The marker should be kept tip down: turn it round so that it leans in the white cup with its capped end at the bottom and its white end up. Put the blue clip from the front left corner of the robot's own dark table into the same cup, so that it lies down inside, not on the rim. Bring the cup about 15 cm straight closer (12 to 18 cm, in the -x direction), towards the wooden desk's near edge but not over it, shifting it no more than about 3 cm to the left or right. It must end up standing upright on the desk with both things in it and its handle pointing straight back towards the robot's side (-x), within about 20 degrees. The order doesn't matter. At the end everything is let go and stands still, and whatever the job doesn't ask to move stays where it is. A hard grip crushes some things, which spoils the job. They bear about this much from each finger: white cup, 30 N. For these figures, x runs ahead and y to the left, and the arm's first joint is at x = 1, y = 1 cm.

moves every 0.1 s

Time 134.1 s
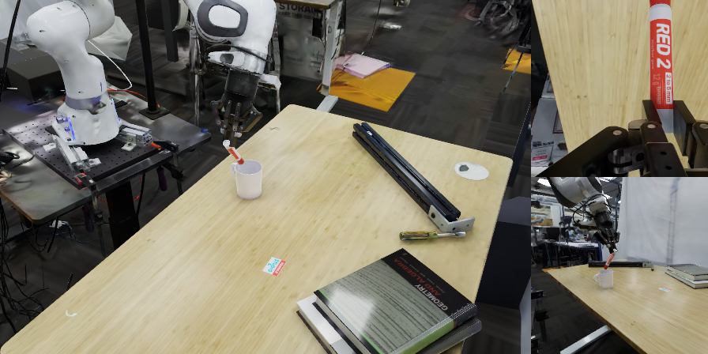C533 R477650511478588459589501455017e400520567

R510494495492502503490
R508497488495502502490
R508499488496502501490
R508500489497501501490
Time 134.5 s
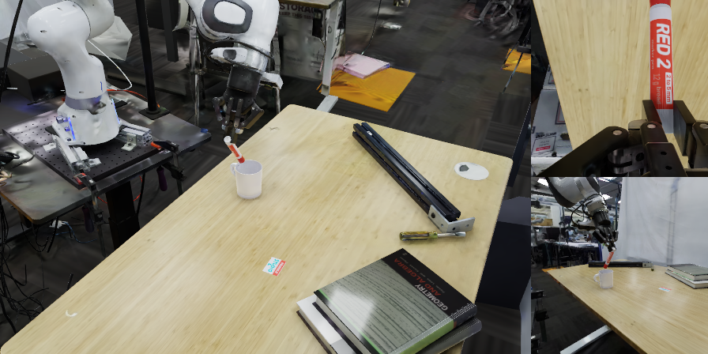C533 R477648512476586455589500454017e401520567

R508500490497501501490
R507501492
R506502494
R503502497
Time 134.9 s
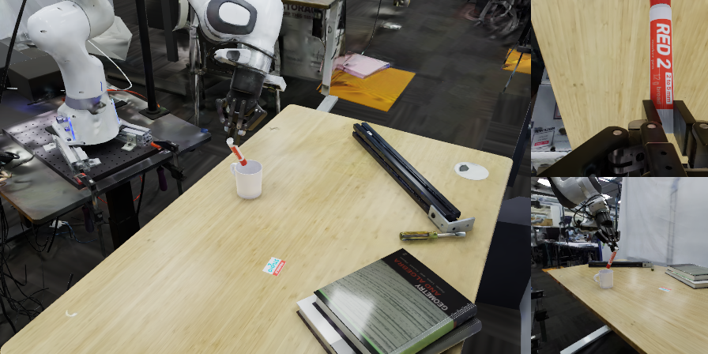C533 R479648510475585453588500453016e403521566

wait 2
R499498501
R499498501
R499498501
R499498501
R499498501
R499498501
R499498501
R499498501
R501508506
R504519512
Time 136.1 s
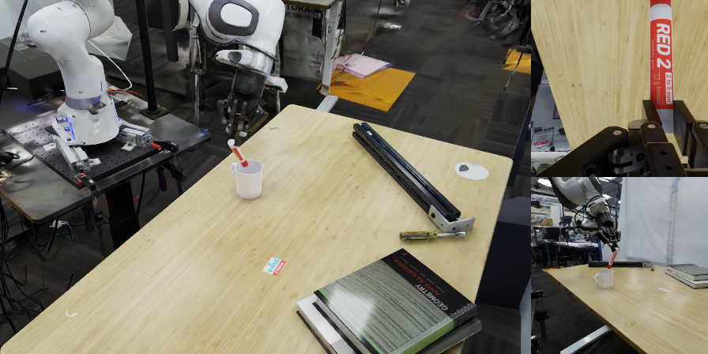C533 R480649510475585453588500453016e404522566

R507532518
R509543521
R511547521
R513546519
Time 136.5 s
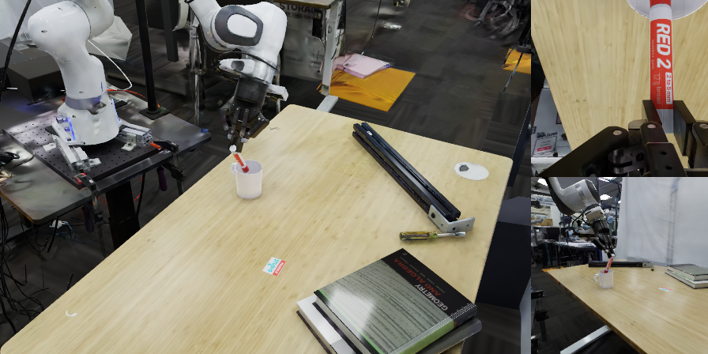C533 R480657515474584452588501453016e409524565

R513538514
R514530510
R513521506
R512514503
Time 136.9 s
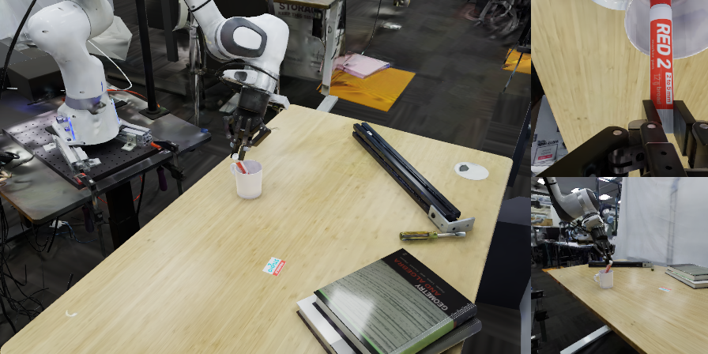C533 R481664518473584452588501453016e413526564

R510511502502499498517
R509509502502499498517
R508509502502499498517
R508509502502499498509
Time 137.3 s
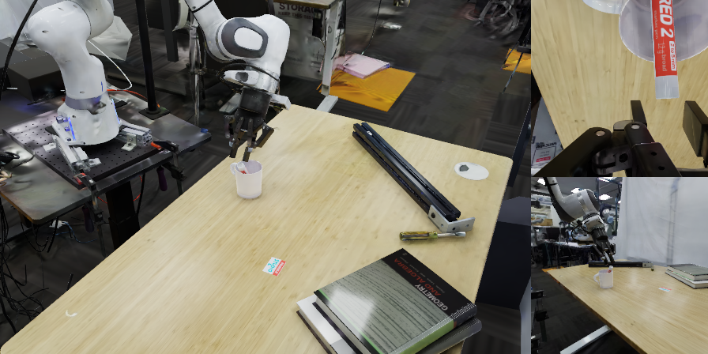C533 R482664518474584453588501453033e414527564

R506509502
R504507501
R502504500
hold
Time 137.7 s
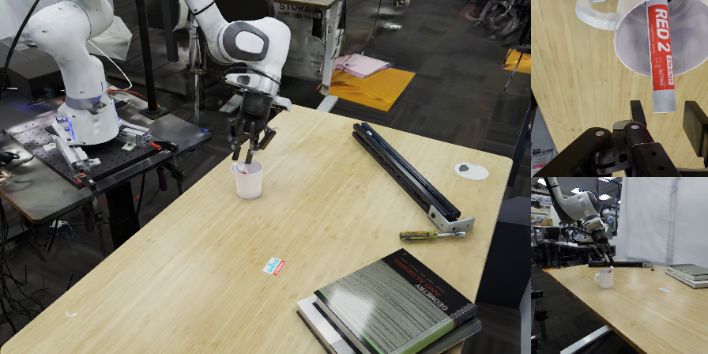C533 R484667519475585454589501454034e415528563

hold
R499498499
hold
R502488505
R504477510
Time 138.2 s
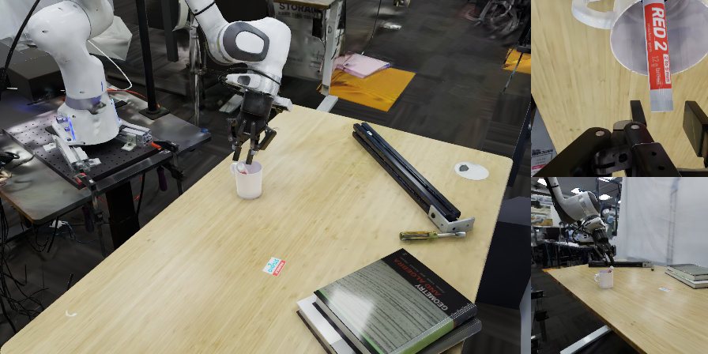C533 R484666518476585453589500454034e415528563

R506464516510500495540
R505454521520501490540
R502452520527500487540
R497455515528499486540
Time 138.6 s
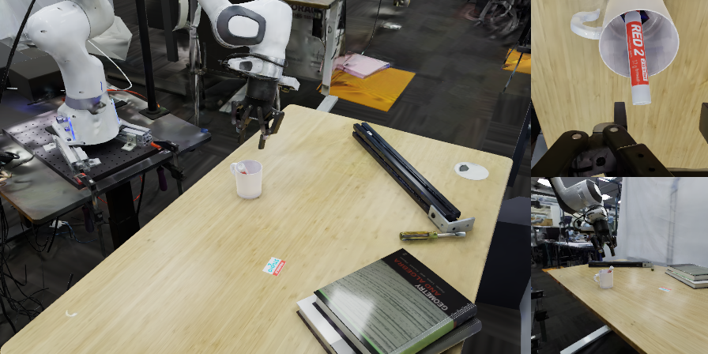C533 R490656523484594470588500452060e408524565

R491467511523498488533
R489478512518498491523
R490490514511498495514
R491496514507498498500
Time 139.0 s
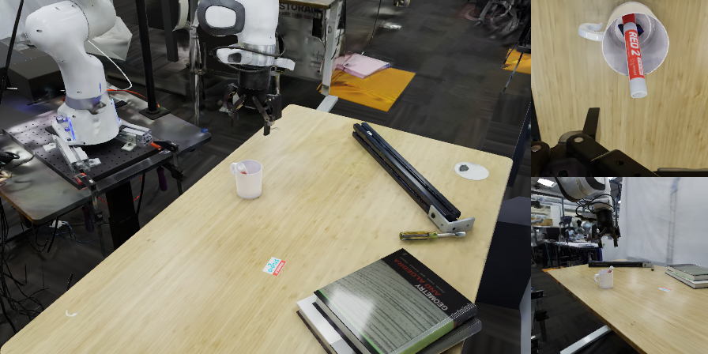C533 R489649522492598485588499452088e400520566

R493499514504499499500
R493500512503499499500
R493499511503499499500
R493498509503499499500
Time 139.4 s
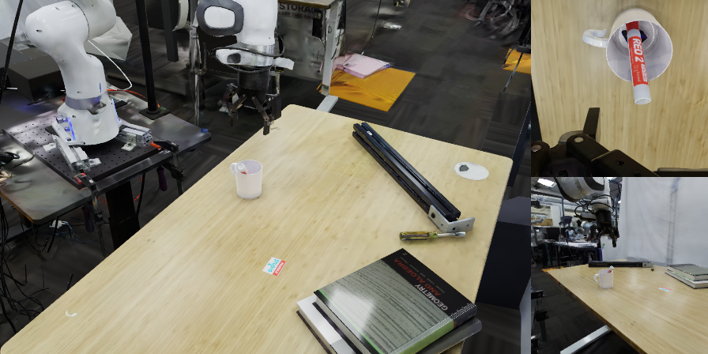C533 R489650524493599486588500453088e399520566

R494497507
R495497504
R497498502
hold
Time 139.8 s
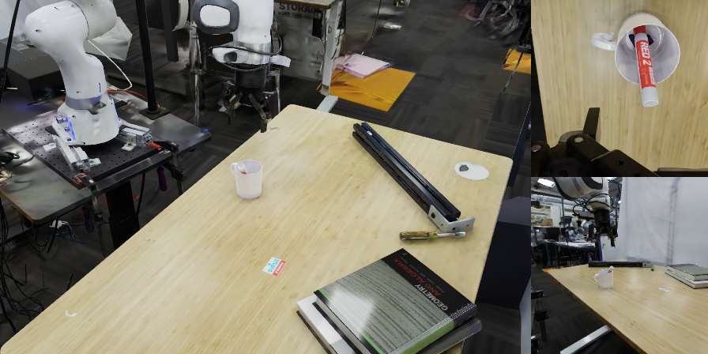C533 R487649526494599488588500453088e398519567

hold
hold
hold
hold
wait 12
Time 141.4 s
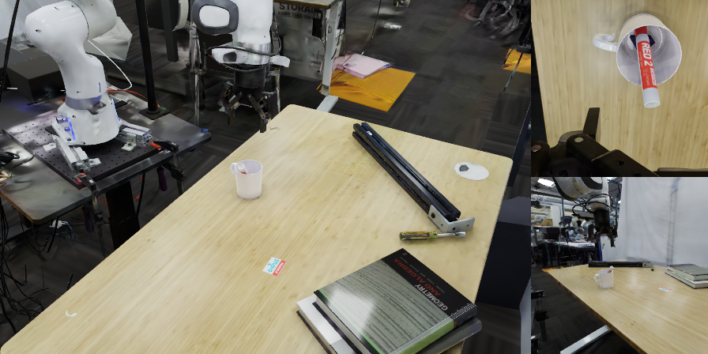C533 R487649526494599488589500453088e398519567

hold
hold
hold
hold
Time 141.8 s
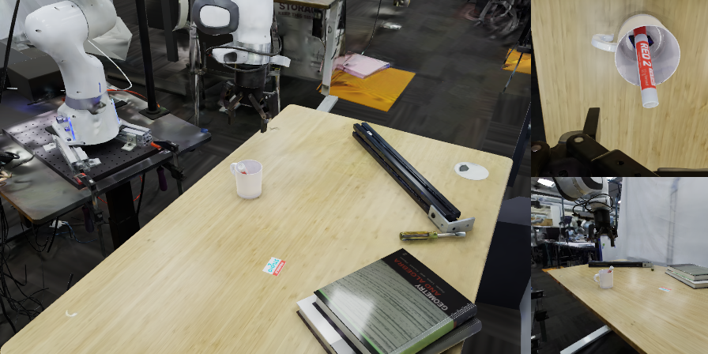C533 R487649526494599488589500453088e398519567

done
